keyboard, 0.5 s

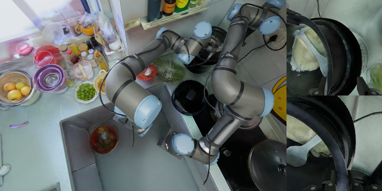R 572 768 617, -20 98 -6, 72 10 -68, 16. L 388 745 577, 40 86 30, -51 48 -71, 49. Camera 1060, 0 94 33, 100 0 0

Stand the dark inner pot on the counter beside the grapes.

R> x16 L> d10 r1 w8 k1 q2
